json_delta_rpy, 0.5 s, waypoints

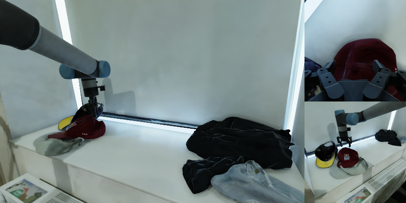R 785 127 95, -1 -7 -100, -87 -49 4, 73. Camera 49 -434 341, 94 28 -21, 28 -96 -5

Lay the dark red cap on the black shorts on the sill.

{"arm": {"position": {"x": -0.4, "y": -7.7, "z": -39.7}, "rotation": {"roll": 0.0, "pitch": 0.1, "yaw": -0.1}}}
